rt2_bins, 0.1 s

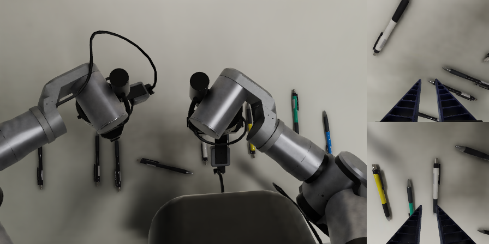R 340 -67 49, -5 0 -100, 1 100 0, 28. L 375 184 52, 6 4 -100, -91 -41 -8, 27. Camera 130 16 1138, 21 -2 -98, -8 -100 0

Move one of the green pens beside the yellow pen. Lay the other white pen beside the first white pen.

0 130 124 129 128 128 128 185 137 124 129 130 129 114 185
